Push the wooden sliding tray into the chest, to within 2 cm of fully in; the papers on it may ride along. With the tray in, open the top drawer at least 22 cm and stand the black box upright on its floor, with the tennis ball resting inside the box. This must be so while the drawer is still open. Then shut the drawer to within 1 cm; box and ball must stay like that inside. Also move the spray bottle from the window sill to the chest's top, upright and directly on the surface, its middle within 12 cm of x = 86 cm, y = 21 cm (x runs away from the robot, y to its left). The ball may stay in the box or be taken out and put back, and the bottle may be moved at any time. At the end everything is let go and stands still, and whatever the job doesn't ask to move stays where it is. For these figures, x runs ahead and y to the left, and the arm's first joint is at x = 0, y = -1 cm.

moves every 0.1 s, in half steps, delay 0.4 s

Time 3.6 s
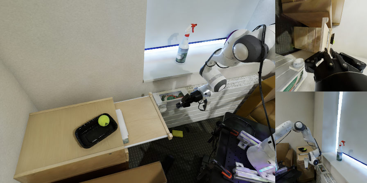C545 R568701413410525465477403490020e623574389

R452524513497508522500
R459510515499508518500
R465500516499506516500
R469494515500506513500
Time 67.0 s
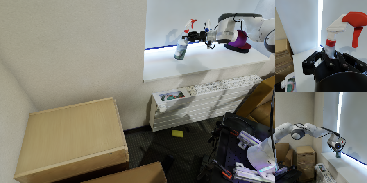C545 R589633532409518537538501593040e664578398

R467506418497496492490
R459506408497494492490
R469506421496494491490
R467506418497494490490
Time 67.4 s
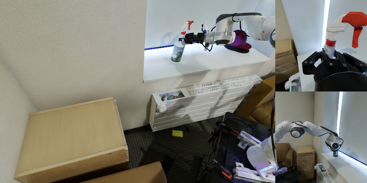C545 R581632523407517533534500594040e664572395

R467506415498494491490
R462504409498494491490
R473506423497496492490
R471506420497496492490
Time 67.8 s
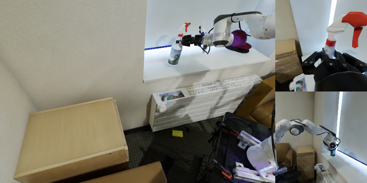C545 R574633513406517529529501596040e665567393

R469506418498496491490e487444465
R462506411498494491490e484442465
R471506424498494491490
R466504421497494490490
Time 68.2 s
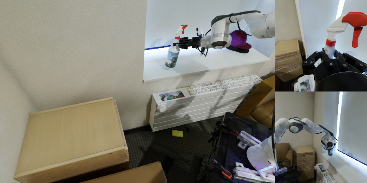C545 R567632503405517525526501597040e664562390

R462504419498492491490
R456504413498492491490
R466506428498494491490
R464508427500494490490
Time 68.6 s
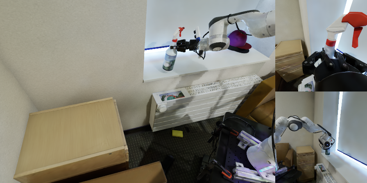C545 R561633495404517522523501597040e663558388

R460508425500494490490
R455508419500492490490
R464508432500494490490
R462510431500494490490
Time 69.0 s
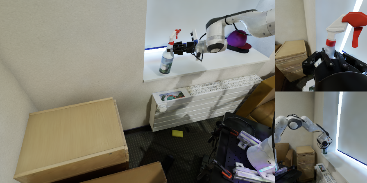C545 R553632484403517517518501598040e661555386

R458510429500494490490
R451510424498492491490
R462510436498494491490
R460510435500494490490e469472475
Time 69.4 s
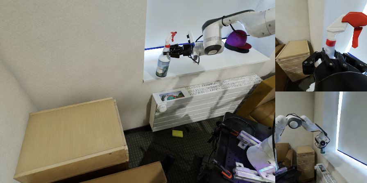C545 R545633474402517513513501599040e659553385

R457510435501494492490e468472477
R449510428501492492490
R463510440500494490490
R460512440502492489490
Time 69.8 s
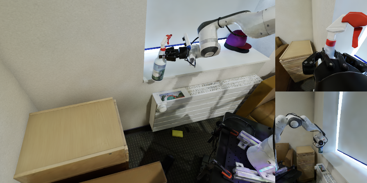C545 R536633465402517509509501600040e656552384

R456510438502492489490
R450510432501492492490
R460510443501494492490
R456512440501492492490
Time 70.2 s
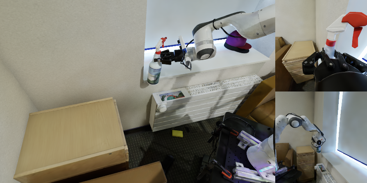C545 R529634457402517505505501600040e652551383

R452514441501492492490
R444514437502492493490
R453514450502494493490
R449516448501492494490
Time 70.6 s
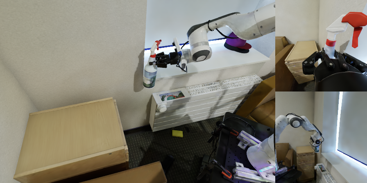C545 R519634448402518500500501600040e648551383

R445518449501492494490
R436520448501492494490
R447518462501494494490
R441516461500494497490
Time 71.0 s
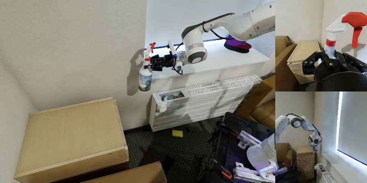C545 R511635439402519495495500600040e644551382

R437514462500492497490
R428516456502492499490e451520504
R441516467500494497490e457518502
R437518465502494496490
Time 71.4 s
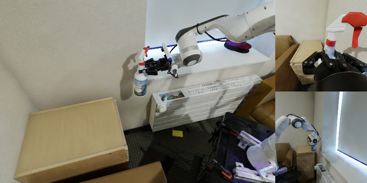C545 R503636431402520490490501600040e640552382

R435518463502494496490
R430518460502492496490
R443518470502494496490
R438520466502494496490
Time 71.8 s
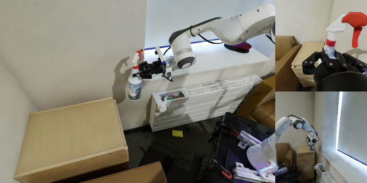C545 R495637424403519486486501599040e635554383

R435522463502492496490
R429522458502490496490
R441522467504492495490
R438522464504490495490
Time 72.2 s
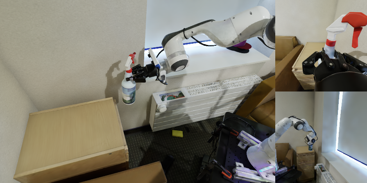C545 R485638415404519482481501598040e629557383

R434524462502490493490
R428524456502488493490
R441524467502492493490
R435524463502490493490
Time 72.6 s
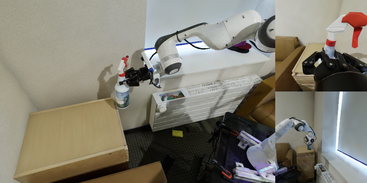C545 R475638408404518478477501597040e623560382

R434524462502490493490
R425524456501490492490
R438522466501492492490e443530477
R434524462501492492490
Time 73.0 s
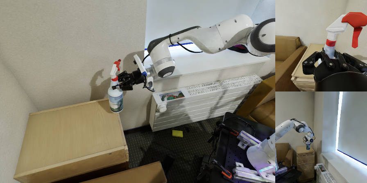C545 R466640400405518473473500596040e617564381

R431526461502490493490
R429526458502490493490
R444524472501492494490
R456538480501494494490
